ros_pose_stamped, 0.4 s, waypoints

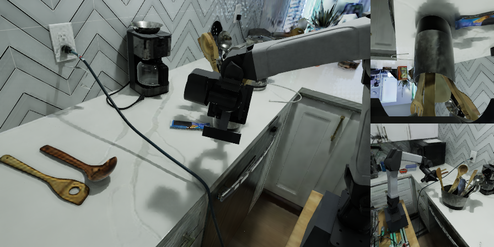R 382 -52 207, 31 -82 -48, 94 35 2, 50. Camera 129 547 474, 48 -70 -53, -80 -60 7
pose: {position: {x: 0.3818, y: -0.0516, z: 0.2070}, orientation: {x: 0.495, y: 0.703, z: -0.286, w: 0.423}}
gripper: {position: 0.0497}

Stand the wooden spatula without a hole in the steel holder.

pose: {position: {x: 0.3696, y: -0.0262, z: 0.2436}, orientation: {x: 0.478, y: 0.713, z: -0.265, w: 0.440}}
gripper: {position: 0.0493}
